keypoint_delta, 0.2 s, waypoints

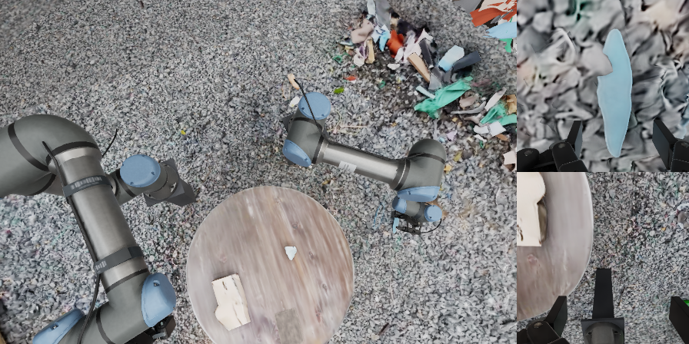R -282 803 -214, -7 98 20, -95 0 -31, 87. L 781 1559 105, 0 100 0, -96 0 27, 64. Camera 1057, 0 97 23, 100 0 0

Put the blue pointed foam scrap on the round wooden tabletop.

R500500500504500502496500499 L500512499520501495482500506
